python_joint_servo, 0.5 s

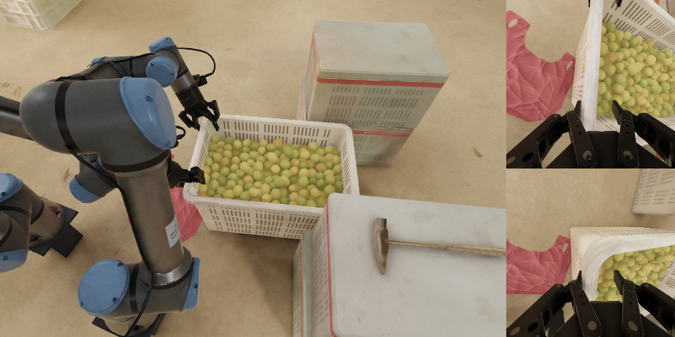R joints -64 -113 -93 -84 69 12, 552 -55 280, -2 -48 -88, 51 -76 40, 56. L joints -140 -93 -133 -15 100 -73, 353 -157 285, 48 -15 -87, 51 -76 41, 56. Camera 42 -585 1073, 48 32 -82, 56 -83 0
right.servo_j([-1.111, -1.980, -1.616, -1.466, 1.211, 0.210])
right.gripper.move(0.056)
left.servo_j([-2.443, -1.631, -2.327, -0.263, 1.741, -1.274])
left.gripper.move(0.056)

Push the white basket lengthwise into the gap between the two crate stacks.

right.servo_j([-1.121, -1.975, -1.616, -1.465, 1.208, 0.201])
left.servo_j([-2.448, -1.639, -2.312, -0.269, 1.744, -1.279])
